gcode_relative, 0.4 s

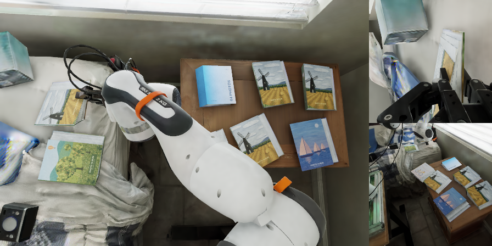R 649 574 81, 19 86 -48, -12 -46 -88, 20. Camera 427 323 876, 15 -9 -98, -5 -100 8

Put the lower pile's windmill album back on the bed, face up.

G91 G1 X0.5 Y0.3 Z0.5 A0.1 B0.3 C-0.2 S0.3
